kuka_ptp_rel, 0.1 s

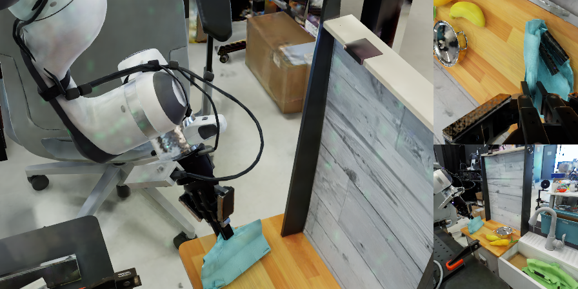R joints 49 55 -15 -102 -39 141 44, 534 249 84, 26 -53 -81, -40 70 -59, 9. Camera 296 -405 886, 25 72 -65, 95 -33 0

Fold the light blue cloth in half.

PTP_REL {A1 0.77, A2 1.05, A3 0.06, A4 1.09, A5 0.05, A6 -1.03, A7 0.75}
GRIP(0.0)
